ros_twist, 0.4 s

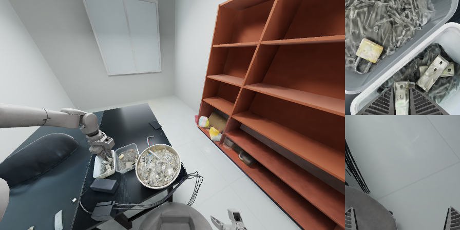R 203 -283 -177, 50 -2 -87, 0 -100 2, 119. L 443 472 53, -1 0 -100, -99 17 1, 18. Base. Camera 48 23 675, 84 1 -54, 1 -100 0

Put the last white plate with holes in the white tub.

right_twist: {linear: {x: 0.000, y: 0.000, z: 0.000}, angular: {x: 0.00, y: 0.00, z: 0.00}}
right_gripper: {position: 0.119}
left_twist: {linear: {x: 0.000, y: -0.003, z: 0.001}, angular: {x: 0.00, y: 0.00, z: 0.00}}
left_gripper: {position: 0.030}
cmd_vel: {linear: {x: 0.000, y: 0.000}, angular: {z: 0.000}}
